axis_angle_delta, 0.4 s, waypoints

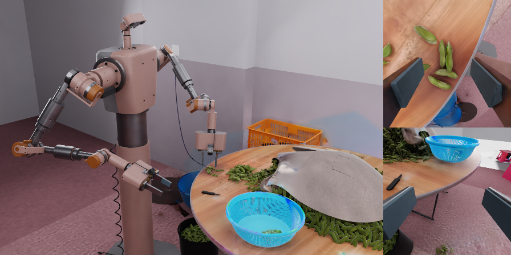R 368 -429 97, 93 -2 -36, -1 -100 3, 78. L 443 -51 48, 0 -13 -99, -95 -30 4, 56. Camera 941 -1681 859, -32 88 -34, 94 34 0

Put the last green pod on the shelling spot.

right position: -0.1 0.0 -0.2
left position: 11.5 10.8 -0.9; rotation: 0.42 0.05 0.91 17.7; gripper: 5.6
